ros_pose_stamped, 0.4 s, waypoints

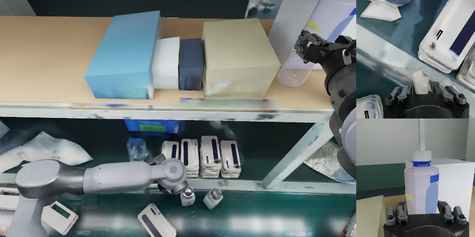R 570 -345 667, 96 -23 -17, -24 -97 0, 62. L 431 -7 20, 15 9 -98, 54 -84 1, 35. Camera 195 -60 869, 59 2 -81, 3 -100 0
right_pose: {position: {x: 0.5703, y: -0.3447, z: 0.6666}, orientation: {x: 0.759, y: -0.092, z: 0.640, w: 0.075}}
right_gripper: {position: 0.0621}
left_pose: {position: {x: 0.4308, y: -0.0073, z: 0.0195}, orientation: {x: -0.955, y: -0.283, z: -0.087, w: 0.020}}
left_gripper: {position: 0.0354}

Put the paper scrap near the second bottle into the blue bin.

right_pose: {position: {x: 0.5683, y: -0.3448, z: 0.6726}, orientation: {x: 0.760, y: -0.091, z: 0.638, w: 0.077}}
right_gripper: {position: 0.0588}
left_pose: {position: {x: 0.4287, y: -0.0054, z: 0.0175}, orientation: {x: -0.959, y: -0.268, z: -0.087, w: 0.018}}
left_gripper: {position: 0.0317}
